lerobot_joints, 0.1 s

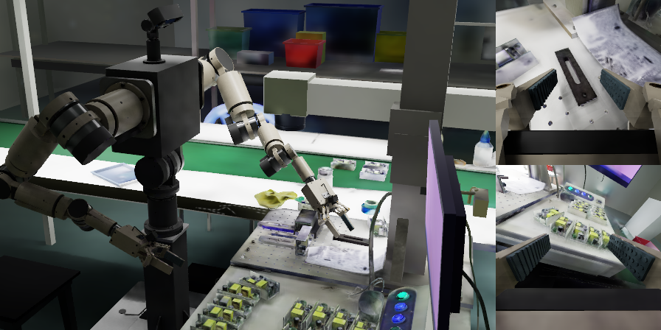R joints 47 -94 80 117 -56 -11 -151, 286 -453 77, 93 -1 -38, 10 -95 29, 76. L joints -127 -118 151 -36 17 38 -51, 632 -3 29, 67 -37 -64, -48 -88 0, 60. Camera 898 -1615 833, -32 88 -34, 94 34 0
{"right_j1.pos": 46.7, "right_j2.pos": -94.3, "right_j3.pos": 79.8, "right_j4.pos": 117.4, "right_j5.pos": -55.8, "right_j6.pos": -10.6, "right_j7.pos": -150.6, "right_grip.pos": 100, "left_j1.pos": -126.8, "left_j2.pos": -117.5, "left_j3.pos": 151.0, "left_j4.pos": -35.6, "left_j5.pos": 17.2, "left_j6.pos": 37.6, "left_j7.pos": -51.3, "left_grip.pos": 80}

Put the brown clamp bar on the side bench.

{"right_j1.pos": 46.7, "right_j2.pos": -94.3, "right_j3.pos": 79.8, "right_j4.pos": 117.4, "right_j5.pos": -55.8, "right_j6.pos": -10.6, "right_j7.pos": -150.6, "right_grip.pos": 100, "left_j1.pos": -126.7, "left_j2.pos": -117.7, "left_j3.pos": 150.9, "left_j4.pos": -34.8, "left_j5.pos": 17.7, "left_j6.pos": 36.9, "left_j7.pos": -51.9, "left_grip.pos": 79}
